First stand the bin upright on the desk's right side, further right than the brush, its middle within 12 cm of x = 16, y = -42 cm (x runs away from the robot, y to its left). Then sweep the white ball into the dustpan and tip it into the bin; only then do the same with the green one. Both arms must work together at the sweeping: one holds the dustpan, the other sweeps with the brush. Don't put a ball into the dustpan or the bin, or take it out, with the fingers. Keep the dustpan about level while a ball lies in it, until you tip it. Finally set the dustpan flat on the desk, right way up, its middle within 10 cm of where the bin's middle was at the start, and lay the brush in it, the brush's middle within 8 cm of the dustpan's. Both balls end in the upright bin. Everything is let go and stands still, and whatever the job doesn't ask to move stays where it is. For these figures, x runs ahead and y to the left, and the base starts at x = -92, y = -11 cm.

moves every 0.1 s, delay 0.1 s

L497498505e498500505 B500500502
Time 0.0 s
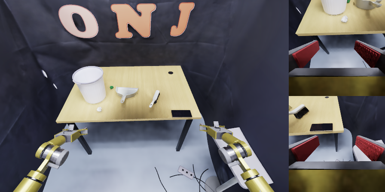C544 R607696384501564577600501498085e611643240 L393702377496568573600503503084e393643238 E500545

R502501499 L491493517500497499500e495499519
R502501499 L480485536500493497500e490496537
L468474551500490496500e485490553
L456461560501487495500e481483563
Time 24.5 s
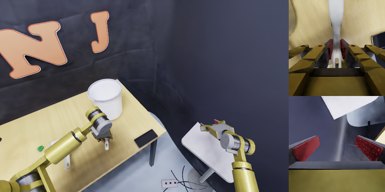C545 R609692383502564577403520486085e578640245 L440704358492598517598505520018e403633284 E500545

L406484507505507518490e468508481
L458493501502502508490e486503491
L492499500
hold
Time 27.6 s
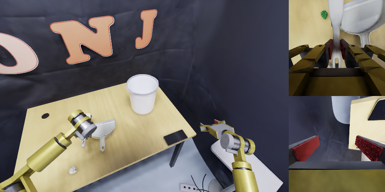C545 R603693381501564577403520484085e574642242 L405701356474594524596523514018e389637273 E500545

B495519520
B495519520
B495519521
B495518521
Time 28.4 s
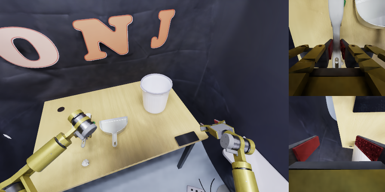C544 R603691383501564577403520485085e574640244 L405699359474594524596523514018e389635275 E500545

B495519521
B494519521
B494519520
B494519520
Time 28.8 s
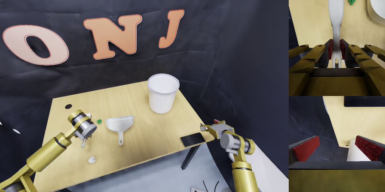C544 R604691383501564577403520485085e575640244 L406699358474594524596523514018e390635275 E500545

B494519521
B494518521
B493518521
B493518521
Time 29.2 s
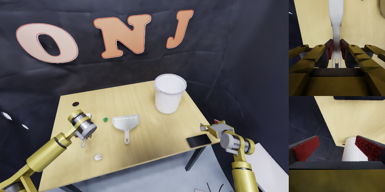C545 R603695378501564577403520485085e574644239 L405702355475594524596523514018e389639272 E500545

B493518521
B493518521
B493518521
B493518521
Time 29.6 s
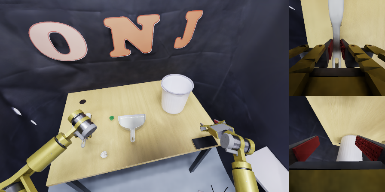C544 R604692384500564577403520484085e577641245 L407700357474594524596523515018e392636274 E500545

B493519521
B493519520
B493519521
B493519521
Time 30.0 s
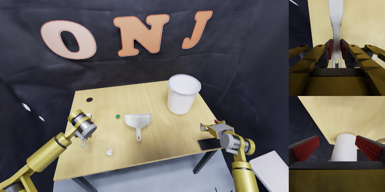C544 R601690382501564577403520485085e572639244 L403698358474594524596523514018e387634275 E500545

B493518521
B493518521
B493518521
B493518521
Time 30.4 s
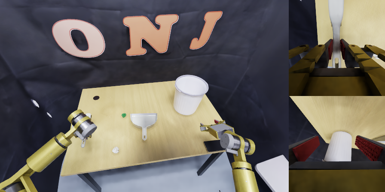C544 R602693382501564577403520484085e573642243 L404700358474594524596523514018e388637274 E500545

B493519521
B493519521
B493519521
B493519520
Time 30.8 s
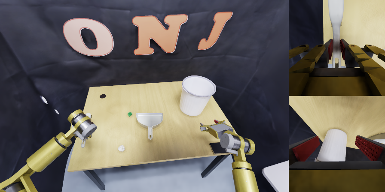C545 R605693387501564577403520484085e577642248 L407701362474594524596523515018e391637278 E500545

B493518520
B493518521
B494514515
B496509510
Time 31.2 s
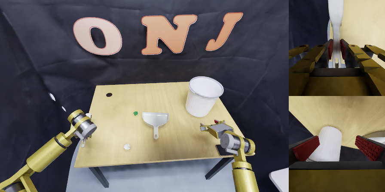C545 R602695381501564577403520484085e574644243 L404702356474594524596523515018e389639273 E500545

B497505506
hold
hold
hold
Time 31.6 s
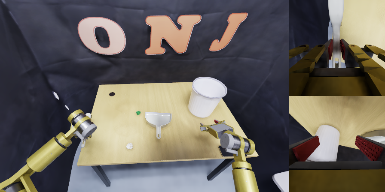C544 R609688385500564577403520484085e582636246 L412695359474594524596523515018e396632276 E500545

hold
R497501501e499500502
R488501504499500503500e500500504
R476501508498499506500e502500507
R464501512498498507500e502500510
R454501514497498508500e502500512
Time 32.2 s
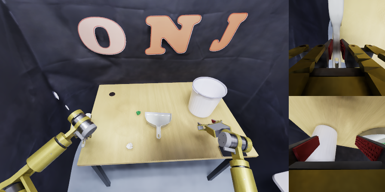C544 R603688387497565576402514484085e582636248 L412695359474594524596523515018e396632276 E500545

R446501514496498509500e503499514
R440500513495497509500e503499516
R436501509494497509500e503498518
R435501506493498509500e503498519
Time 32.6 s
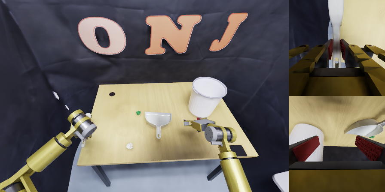C544 R579689392485569570402499480085e583636254 L412695359474594524596523515018e396632276 E500545

R435501502492499507500e503497521
R438501499492499505500e503496522
R442503496492500503500e503495522
R449504493492501502500e503494523
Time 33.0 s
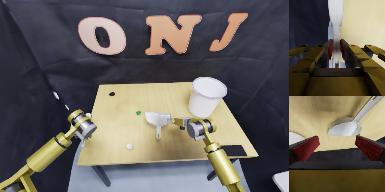C544 R552690391477576561403486481085e584634263 L412695359474594524596523515018e396632276 E500545

R457505490492502500500e502493522
R465506489493503498500e502492522
R472506489495504496500e502492521
R481505491496505495500e501492520
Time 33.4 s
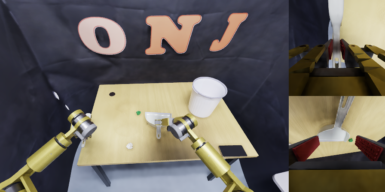C544 R536693387479582553402483486085e585632271 L412695359474594524596523515018e396632276 E500545

R488504493497506494500e500491519
R493503494499506494500e500492517
R497502496501506494500e501493514
R501502498501506494500e500493513
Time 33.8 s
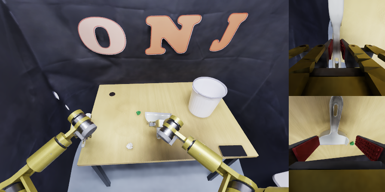C544 R530695383491586551400491498085e585629279 L412695359474594524596523515018e396632276 E500545

R503501499501505495500e500494511
R504500500502504496500e501495508
R503499501502503497500e501497506
R502499501e500498504
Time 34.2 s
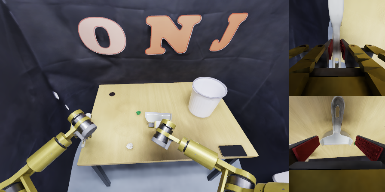C544 R531696382501585553400498505085e585626283 L412695359474594524596523515018e396632276 E500545

Re500499501
hold
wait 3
R499511501e498499501
R498535502e496498502
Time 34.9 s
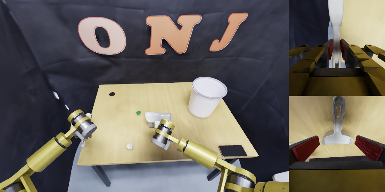C544 R531697383502584554400499506085e585626284 L412695359474594524596523515018e396632276 E500545

R498552501e494496503
R501543498e494496503
R501519498e496497502
R500504500
